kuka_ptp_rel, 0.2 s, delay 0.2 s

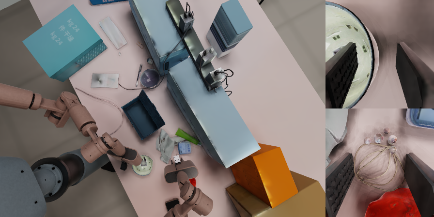R joints -42 78 58 -65 35 101 -51, 516 -253 14, 2 7 -100, 96 -27 0, 50. L joints -119 -114 158 -78 -33 85 58, 307 -131 48, -13 -45 -88, -72 66 -23, 36. Camera 554 -28 911, 4 8 -100, 88 -48 -1

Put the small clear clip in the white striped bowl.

R: GRIP(36.4)
L: PTP_REL {A1 -2.92, A2 2.38, A3 -3.10, A4 -6.75, A5 -2.48, A6 6.94, A7 -4.33}
L: GRIP(35.5)
